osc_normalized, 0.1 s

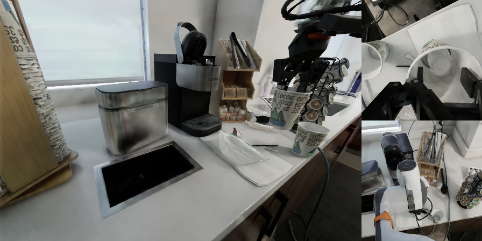R 423 -5 233, -1 0 -100, 48 88 -1, 54. Camera 270 487 329, 74 -53 -42, -57 -82 4

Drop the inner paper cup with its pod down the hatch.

[0.036, 0.083, 0.001, 0.006, -0.002, 0.022, -0.23]
